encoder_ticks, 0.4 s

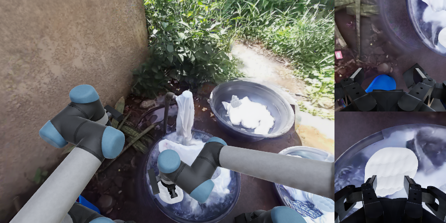R joints -130 -89 124 -125 -90 -55, 177 80 246, 0 0 -100, 97 26 0, 48. L joints -204 -116 117 -89 -91 17, 322 331 416, -4 0 -100, -66 -75 2, 85. Camera -46 80 1026, 66 -1 -75, -5 -100 -3
566,1036,3454,628,1025,1417,48,-277,724,3380,1036,1012,2238,85

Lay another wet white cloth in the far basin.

569,1057,3471,590,1025,1420,44,-277,724,3380,1036,1012,2238,85
